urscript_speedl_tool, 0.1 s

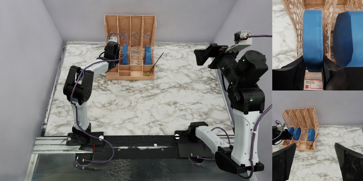R 305 497 460, -22 7 97, 96 18 20, 87. L -124 859 725, -3 53 85, 100 1 3, 31. Camera 967, 3 88 48, 100 -3 0

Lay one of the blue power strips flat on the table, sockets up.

speedl(in_tool([0.000, 0.000, 0.000, 0.00, 0.00, 0.00]), a=5) # right
rq_move(0) # right
speedl(in_tool([0.004, -0.003, 0.001, 0.00, 0.00, 0.00]), a=5) # left
rq_move(255) # left
